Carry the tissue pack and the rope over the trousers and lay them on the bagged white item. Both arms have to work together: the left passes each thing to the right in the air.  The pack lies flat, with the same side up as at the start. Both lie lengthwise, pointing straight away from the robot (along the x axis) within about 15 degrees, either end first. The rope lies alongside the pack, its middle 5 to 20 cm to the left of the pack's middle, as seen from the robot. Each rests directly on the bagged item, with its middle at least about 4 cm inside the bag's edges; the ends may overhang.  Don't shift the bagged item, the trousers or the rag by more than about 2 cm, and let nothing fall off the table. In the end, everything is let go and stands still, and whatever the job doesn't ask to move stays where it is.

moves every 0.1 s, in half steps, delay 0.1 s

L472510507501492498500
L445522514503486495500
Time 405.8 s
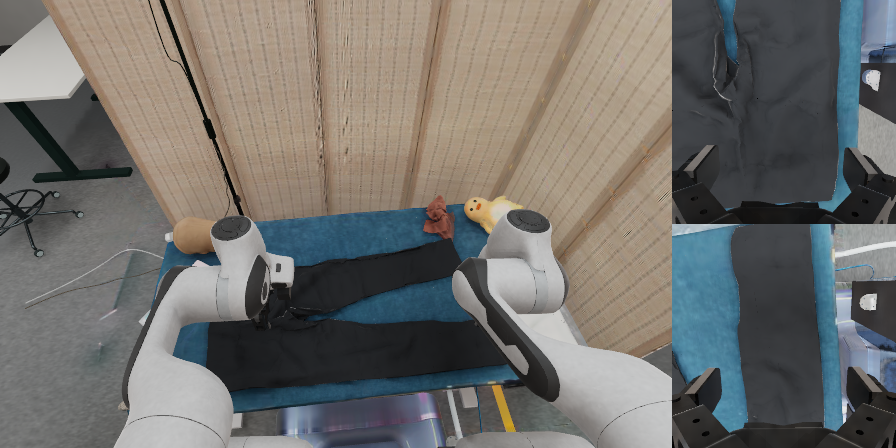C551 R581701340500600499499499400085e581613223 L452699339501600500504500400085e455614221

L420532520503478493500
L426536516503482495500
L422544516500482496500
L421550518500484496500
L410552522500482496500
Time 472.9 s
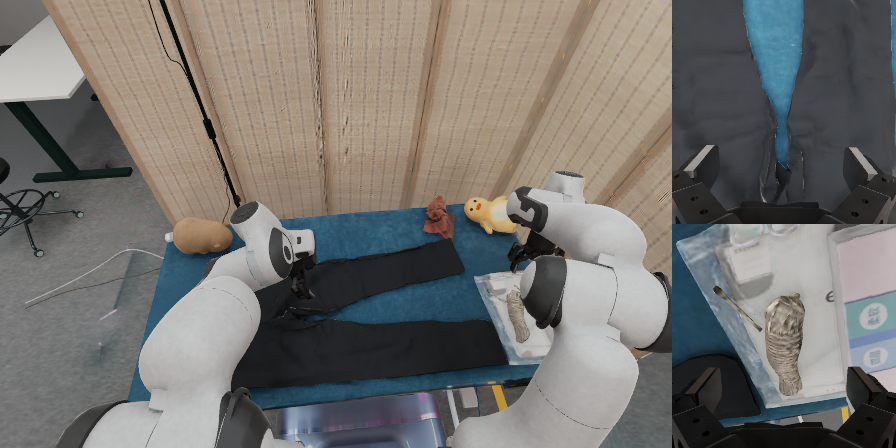C551 R644736383494594466599500484085e600626307 L477712366534594503507500400085e454606254

hold
hold
hold
hold
hold
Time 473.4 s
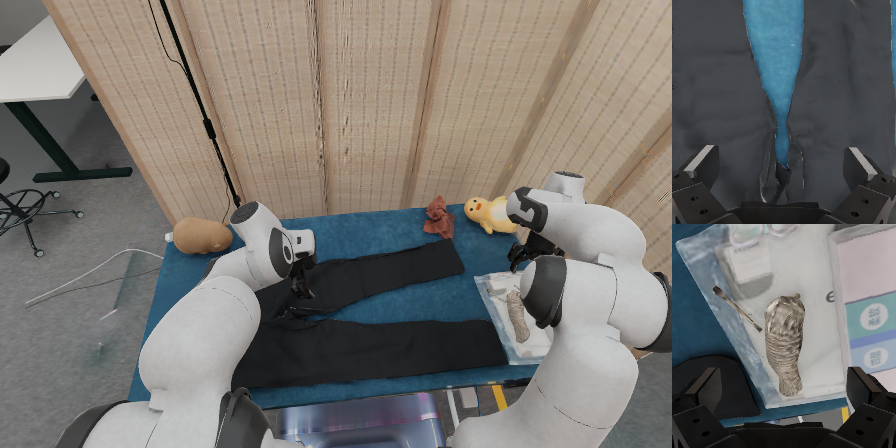C551 R644736383494594466599500484085e600626307 L477712366534594503507500400085e454606254

hold
hold
hold
hold
hold
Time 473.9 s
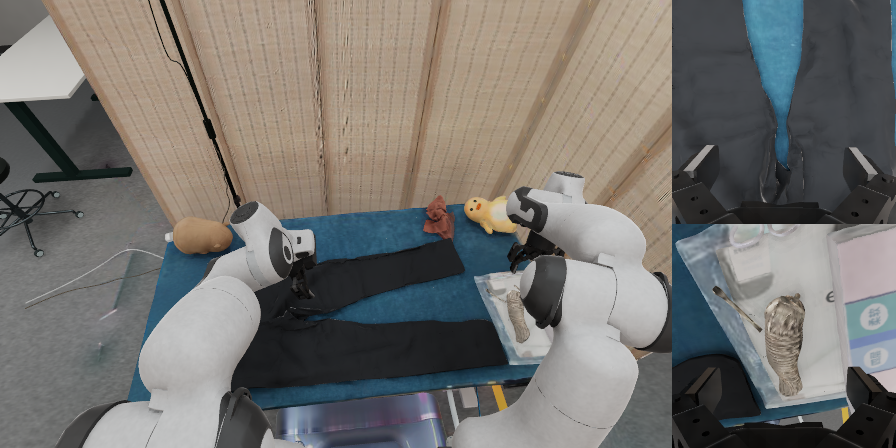C551 R644736383494594466599500484085e600626307 L477712366534594503507500400085e454606254

done
